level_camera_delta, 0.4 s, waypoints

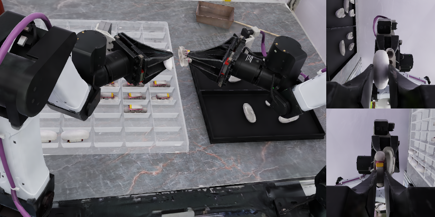R 151 525 585, -90 2 43, 1 100 -2, 13. L 88 539 584, 76 4 65, 1 -100 5, 22. Camera 713, 12 77 63, 99 -16 0

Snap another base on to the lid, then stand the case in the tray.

R497506502500502500487 L502494501503498498478
